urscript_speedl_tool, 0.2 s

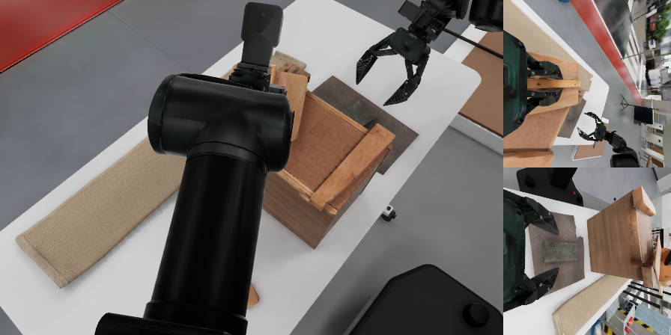R 273 706 623, -55 72 -43, -62 0 79, 83. L 21 529 480, 13 67 73, 98 3 -21, 19. Camera 780, 0 85 52, 100 0 0

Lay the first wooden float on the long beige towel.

speedl(in_tool([0.000, 0.000, 0.000, 0.00, 0.00, 0.00]), a=5) # right
rq_move(32) # right
speedl(in_tool([0.008, -0.121, -0.143, 0.04, -0.03, -0.08]), a=5) # left
rq_move(255) # left
